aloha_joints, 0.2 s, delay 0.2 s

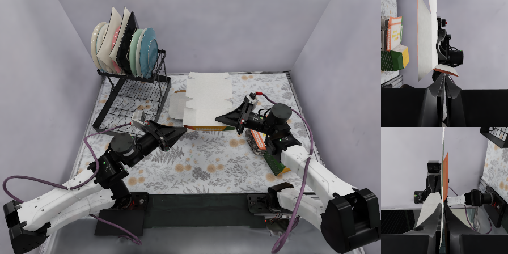R joints 17 59 32 27 -49 91, 229 -72 294, 39 92 -2, -2 -1 -100, 2. L joints -52 37 29 6 -6 -91, 174 53 314, 70 -71 0, 1 1 100, 0. Camera -140 6 849, 52 3 -86, 2 -100 -2
[-0.911, 0.639, 0.515, 0.112, -0.097, -1.592, 0.00, 0.302, 1.038, 0.552, 0.469, -0.864, 1.585, 0.02]

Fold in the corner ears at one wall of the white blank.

[-0.852, 0.702, 0.509, 0.189, -0.009, -1.604, 0.00, 0.302, 1.037, 0.552, 0.469, -0.864, 1.585, 0.00]
